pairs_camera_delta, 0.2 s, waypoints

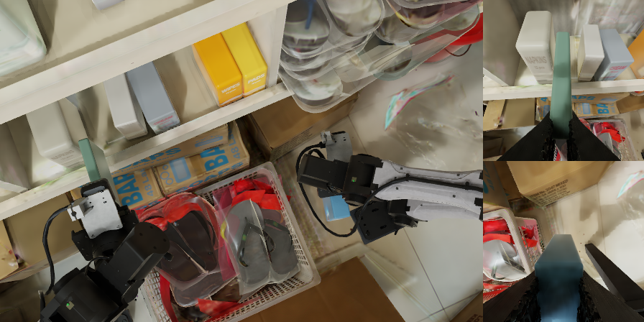R 202 34 1211, -3 -3 100, 99 -16 3, 30. L -228 64 911, -28 -64 72, 94 -33 8, 12. Camera 1558, 0 -16 -99

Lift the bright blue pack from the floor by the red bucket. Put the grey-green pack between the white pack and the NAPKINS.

R: grip=-30 | L: position x=-1 y=-48 z=+14 rotation rx=-0.3 ry=+0.5 rz=-0.7 grip=-12
